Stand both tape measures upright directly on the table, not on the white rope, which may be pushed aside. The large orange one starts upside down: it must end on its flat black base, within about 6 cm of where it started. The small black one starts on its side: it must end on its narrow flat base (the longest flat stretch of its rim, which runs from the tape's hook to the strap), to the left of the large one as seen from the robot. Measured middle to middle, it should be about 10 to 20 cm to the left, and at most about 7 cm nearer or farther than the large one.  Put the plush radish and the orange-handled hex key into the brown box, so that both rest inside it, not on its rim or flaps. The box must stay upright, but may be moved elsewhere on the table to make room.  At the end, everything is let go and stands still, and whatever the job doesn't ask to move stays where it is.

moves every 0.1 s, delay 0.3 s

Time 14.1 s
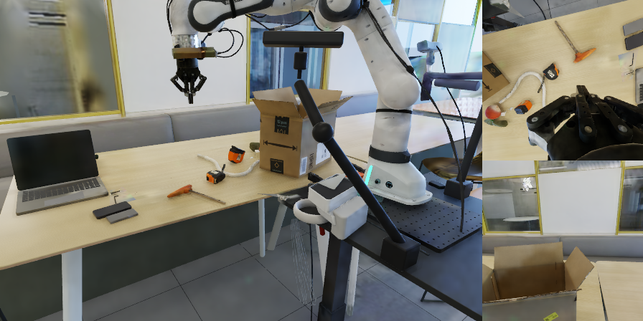C519 R456532521504600502405505468000e573458506

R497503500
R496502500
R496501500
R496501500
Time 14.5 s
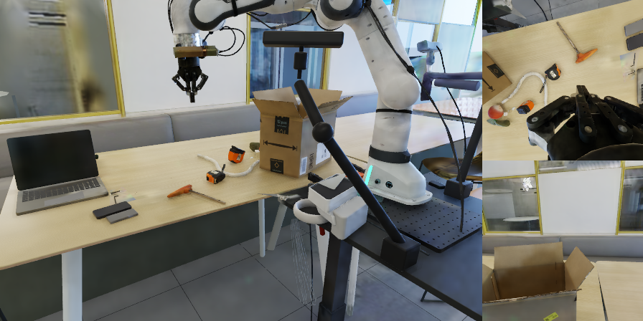C519 R457532521505600502405505468000e574457505

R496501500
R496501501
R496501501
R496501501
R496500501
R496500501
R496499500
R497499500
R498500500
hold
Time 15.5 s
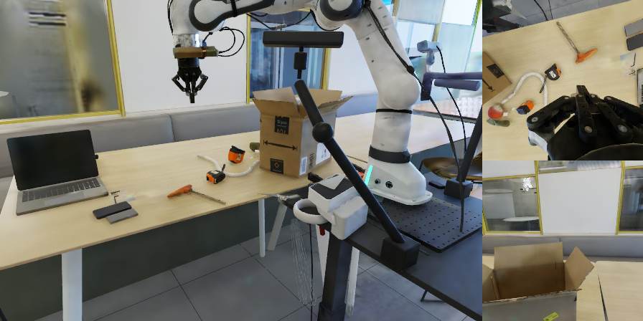C519 R457533521505600502405505468000e574457505

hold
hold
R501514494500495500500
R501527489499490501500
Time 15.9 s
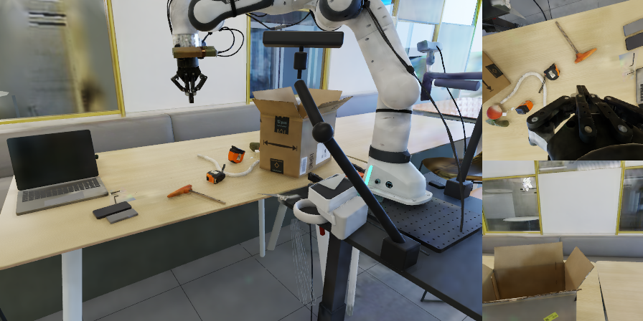C519 R456533521505600502405505468000e573458505

R502540484499485501500
R504535487499487500500
R506537488500486500540
R506538490500485501540
R507543490500483502540
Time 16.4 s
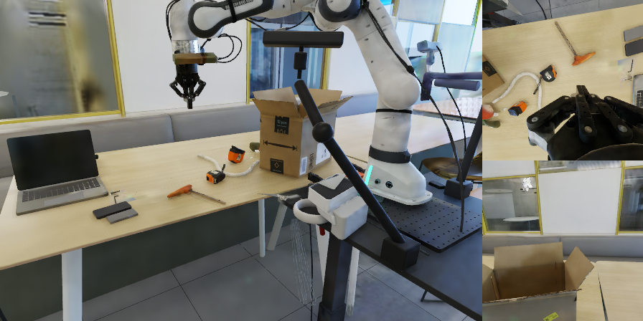C519 R455541517504600501409504459000e572458505

R508534493501487501540
R508536494501486501540
R508538495501485501540
R507543494501484501540
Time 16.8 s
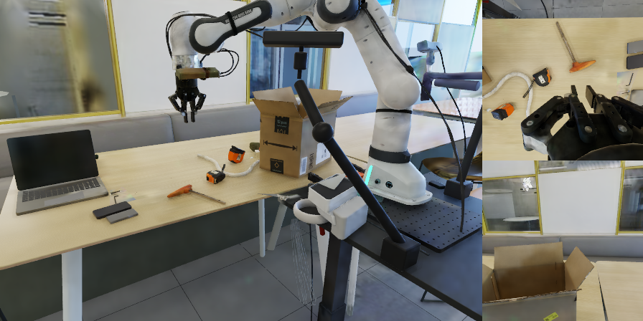C519 R455552514503600500415502448028e571460506

R507534496501487501540
R507536496500487501532
R506538495500487501524
R506542495500485501515
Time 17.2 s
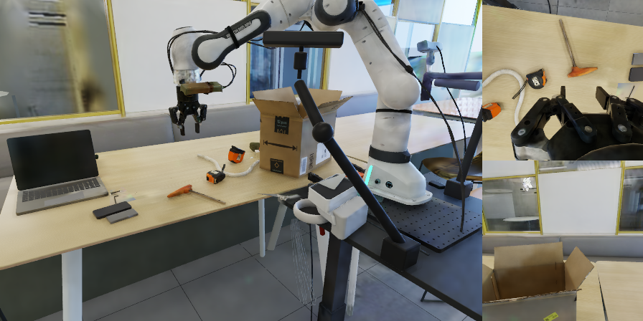C519 R455564511502600500422502438061e569462506

R506534496500488501507
R506536495500488501500
R506537495500488501500
R506540495500487502500
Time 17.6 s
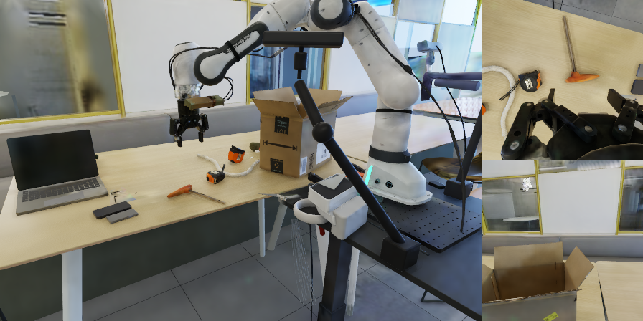C519 R455575510502600500429501429085e567465508

R505533496500489501500
R505530497500492501500
R504525498500494501500
R504521499500495501500
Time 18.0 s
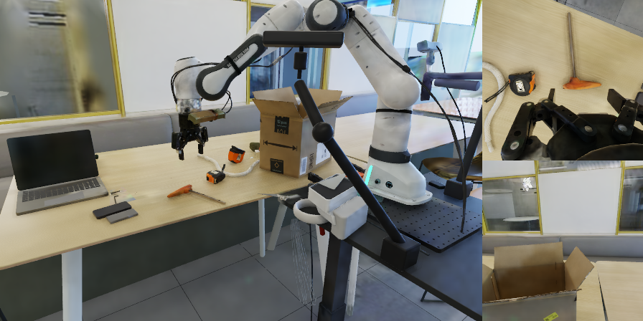C519 R456587508502600500436501423085e564469509

R504518500501496501500
R504515500501496501500
R504512501501497501500
R504511501501497501500
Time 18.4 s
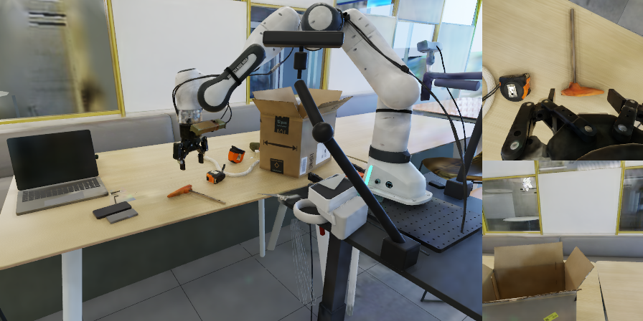C519 R456594507502600499439500421085e561472510

R504510501501497501500
R503510502501497501500
R503510502501497501500
R503507502
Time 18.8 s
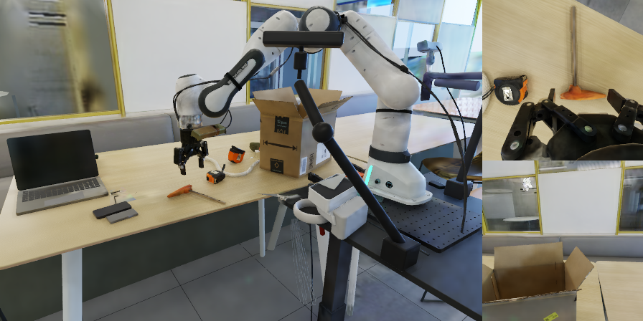C519 R456598507501600499440500420085e560474510

R503504502
R503501503
R503499503
R503499502
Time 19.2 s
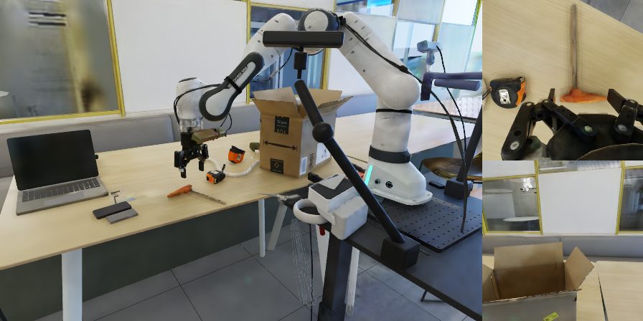C519 R456600507501600499440500420085e560475510

R504499502
R504499501
R504498501
R503497500
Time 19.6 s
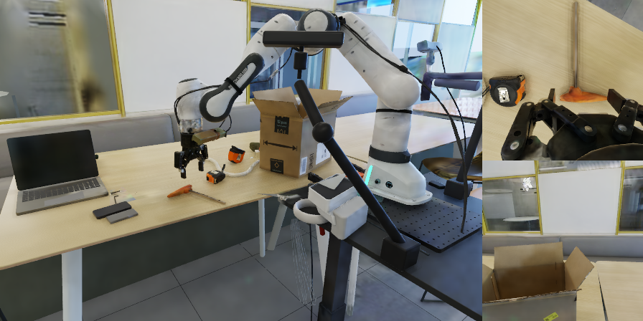C519 R456601507500600500442500419085e560475511

R502496499
R502496499
R502496499
R501498499
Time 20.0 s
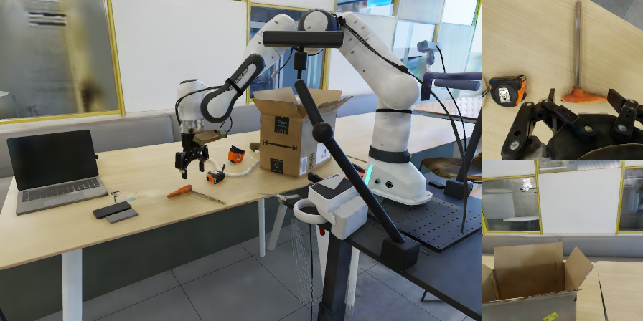C519 R457601508500600500442500419085e560475511

hold
hold
hold
hold
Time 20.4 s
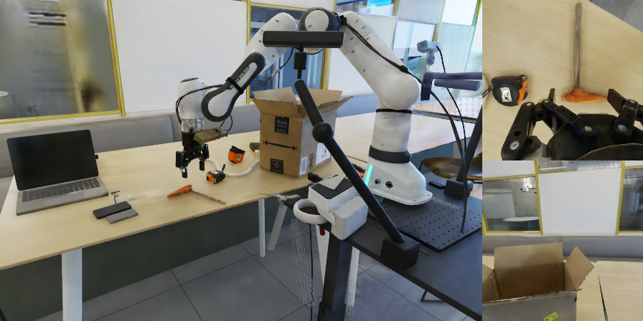C519 R457600508500600500442501419085e560474511

hold
R499516500500499500493
R499531500500498500493
R498535500500498500495
R496541501500499500494
R494544502500499501494
R492539503500500501487
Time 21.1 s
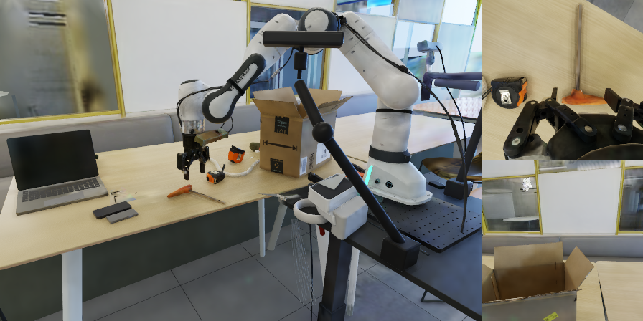C519 R458604507501600500443501418078e559476511

R490534503501500501494
R489527503501500501487
R488522503501500501491
R488517503502500501487
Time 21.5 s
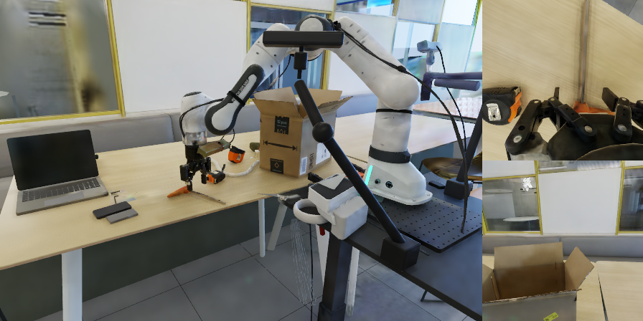C519 R460614507501600499443500418067e557481512

R488513503502500501493
R488510503502500501460
R488509502502500501460
R489508502502500501460
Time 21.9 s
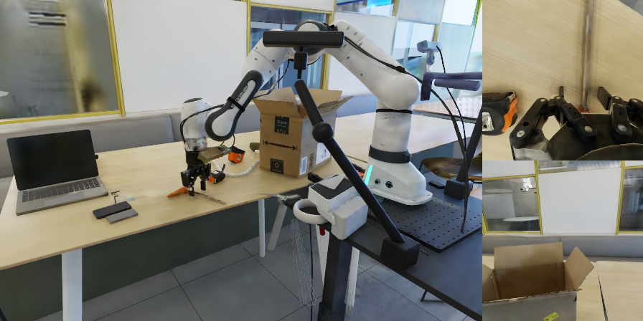C519 R460617507501600498443499418051e556483513

R490508502502500501460
R491508502502500501469
R494508501501500500478
R498508502500501500487
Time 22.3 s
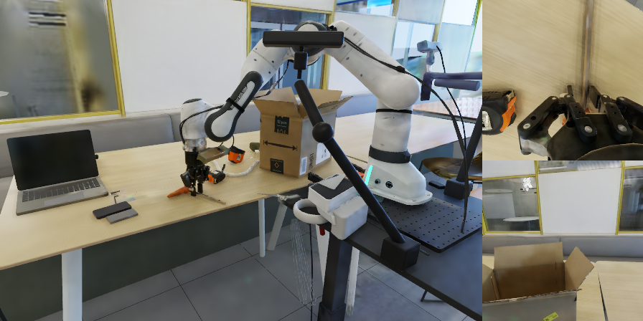C519 R458618507501600499444500417023e555484512

R500508503500501500491
R500500500500500500500
hold
R500500500500500500514
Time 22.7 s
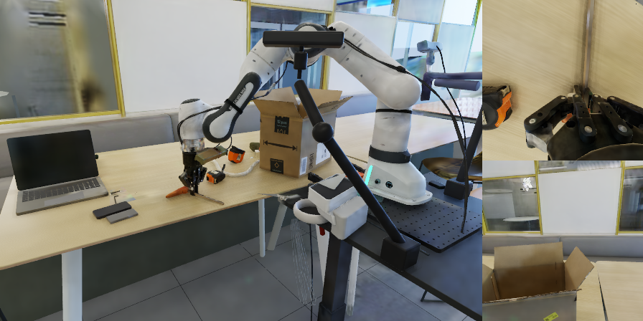C519 R457618507500600500444500417009e555485511

hold
R501483502500501500491
R502466503500502499484
R506445505500504499480
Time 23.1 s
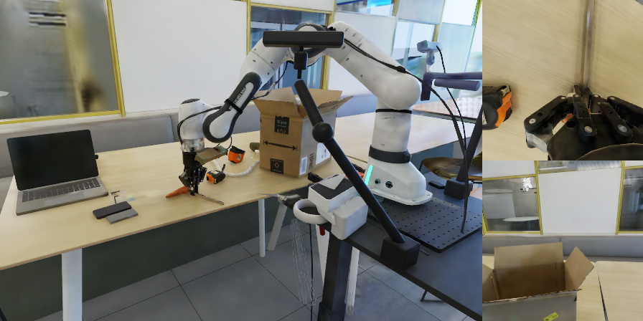C519 R456618507500600500444500417017e555485511

R512426506500507498489
R521412506499511497492
R524428503499509496492
R531428503499511496492
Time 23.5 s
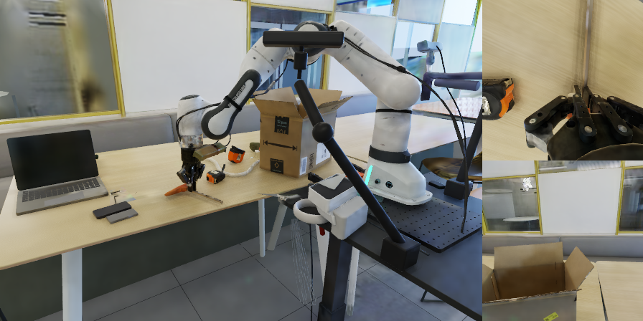C519 R454610509498600502442500418009e557481511

R535427502498512496492
R537421503498514496492
R534437501498511496492
R535433502499512496492
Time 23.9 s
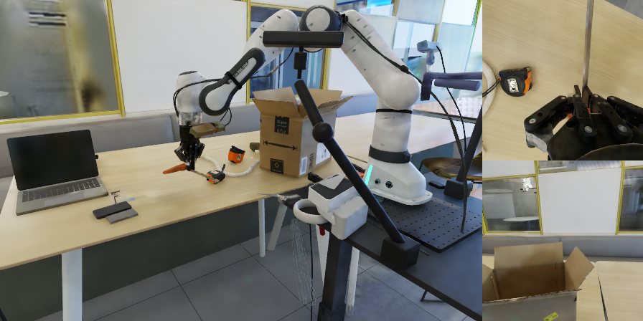C519 R455591512498600502435501424009e563470510

R536430501498513496492
R537424502498514496492
R538417504498515496492
R534437502498511497492
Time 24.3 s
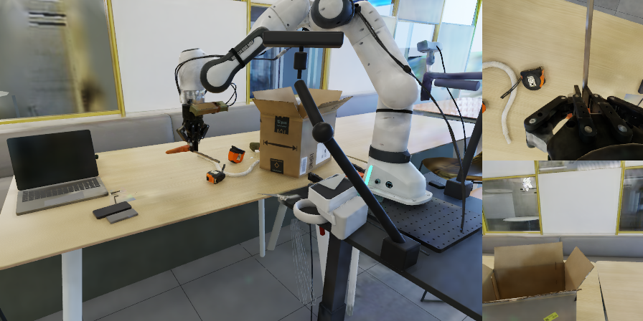C519 R458573515500600503426502432009e571461508

R536439503498511497492
R538441504498512497492
R534457501498510496492
R529470498498507497492
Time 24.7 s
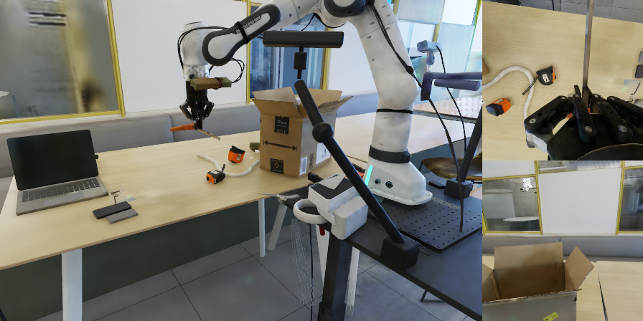C519 R463553518500600503419502441009e578454506

R523484494498504497492
R520493492497502497492
R519496492497502497492
R518495492497501498492
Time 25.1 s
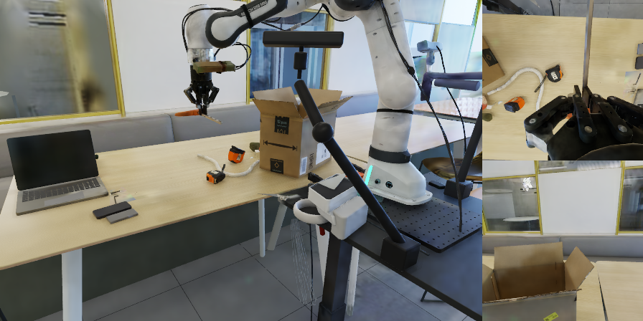C519 R467543520501600503415503447009e583450505

R515493494
R512493496
R508494498
R504497499
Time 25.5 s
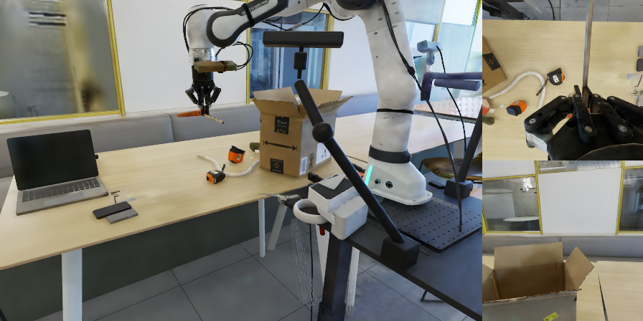C519 R469543519503600501414503449009e584449504

hold
R498502500
R497503501
R496502501
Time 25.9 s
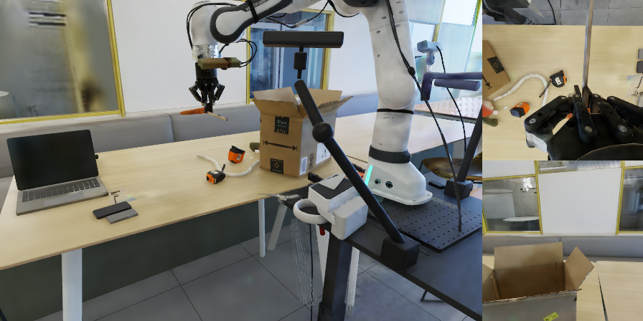C519 R472541518503600501414504449009e587447503

R496501501
R496501501
R495501500
R495501500
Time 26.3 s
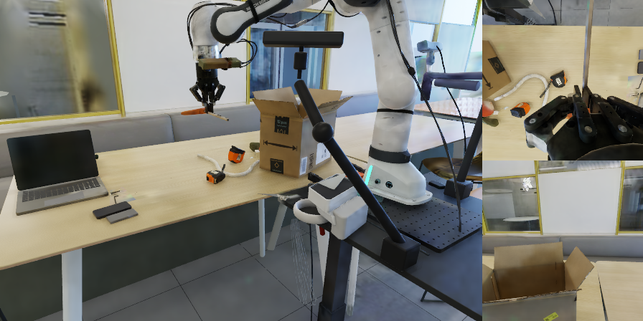C519 R472541518504600501414504449009e587447503

R495501500
R495501500
R495501500
R496501500
R496500500
R497500500
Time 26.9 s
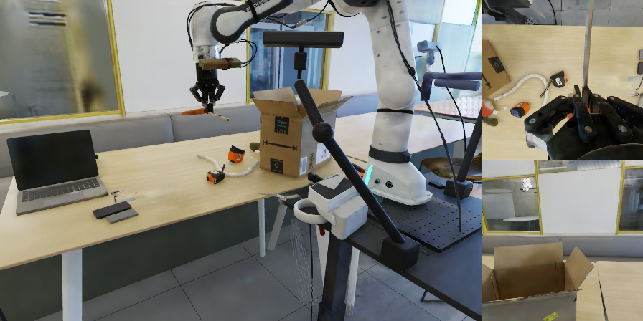C519 R472542518504600501415504448009e587447503

hold
hold
hold
hold
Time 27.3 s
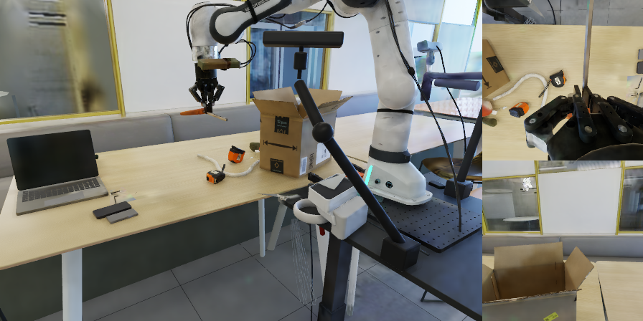C519 R471542518503600501414503448009e586448504

hold
R510483506501504499492
R519465513501508499492
R530451520501512498492
R541442526501515498492
R550442529501516497492
R555446529501516497492
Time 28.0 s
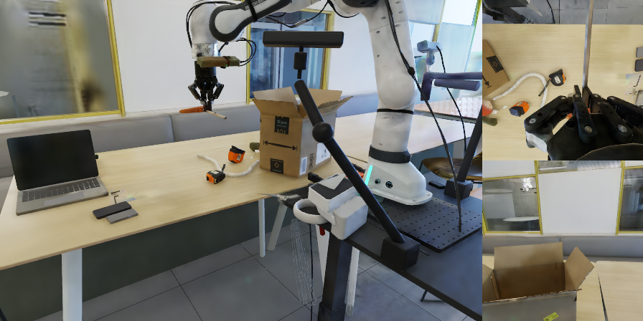C519 R472537520503600500413503451009e589446503

R555457528501515497492
R554466526500514497492
R551476522500512497492
R552481521500511497492
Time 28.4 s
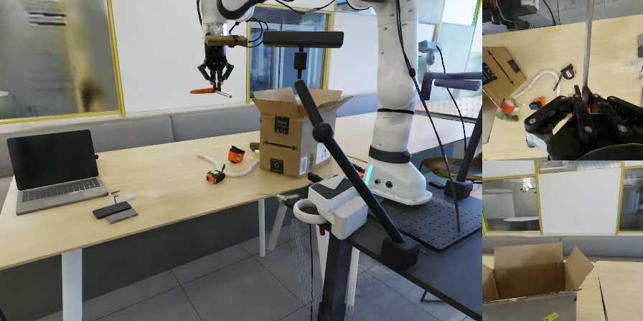C519 R482520530503600500407503463009e597442501

R553483521500511497492
R553484521500511497492
R555485523500510497492
R556486524500510497492
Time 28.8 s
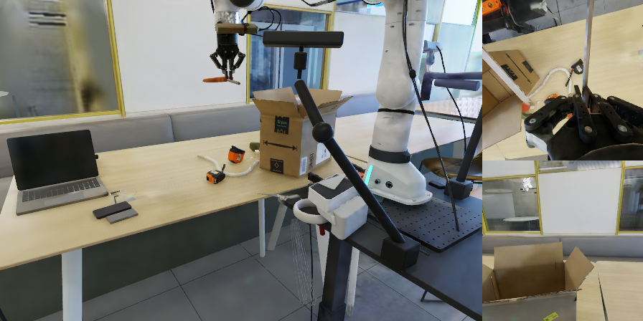C519 R492513538504600500404504472009e604439498

R557488524500509498492
R546492516499507498492
R546493515499507498492
R548493516499507498492
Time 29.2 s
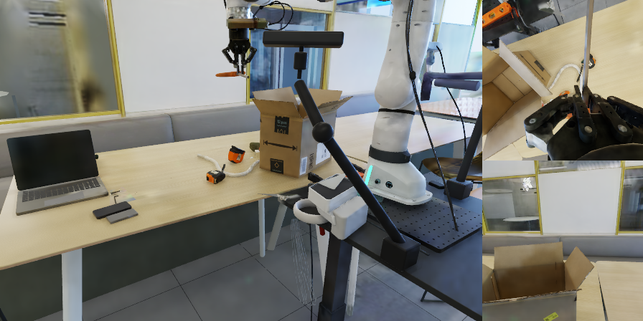C519 R504509546505600500402505481009e610438496

R552493520499507498492
R546494516499506498492
R547493516499506498492
R548493516499507498492
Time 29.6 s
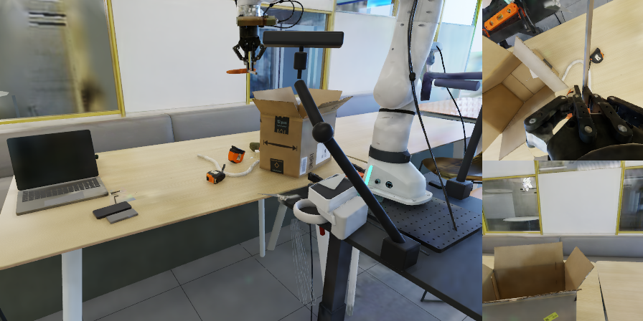C519 R513506553505600500401505487009e615437494

R551492519499507498492
R544494514499506498492
R546494515499506498492
R547494516499507498492
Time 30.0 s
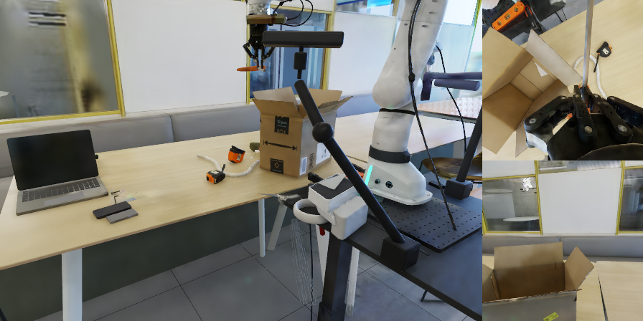C519 R523504560505600499400505493009e619436493

R551493519499507498492
R545494515499506498492
R546495516500506497492
R547496517500507497492
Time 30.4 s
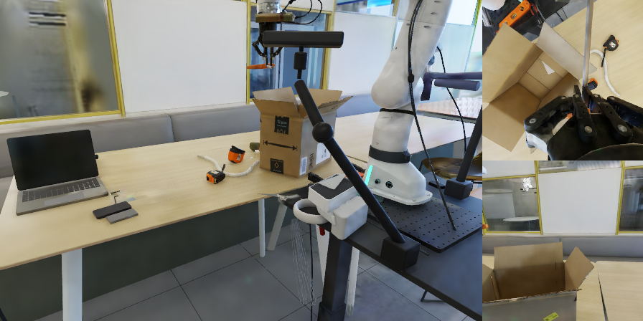C519 R532502567505600498400505499009e622436491

R551497520500508497492
R555501523500510496492
R557506524500511496492
R551508520500510496492
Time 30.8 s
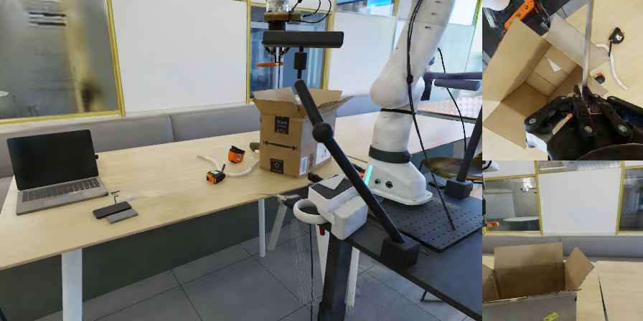C519 R542500574504600497400505505009e625436491

R549515518500511496492
R546520518501512496492
R541521516502512496492
R538527516502514496492
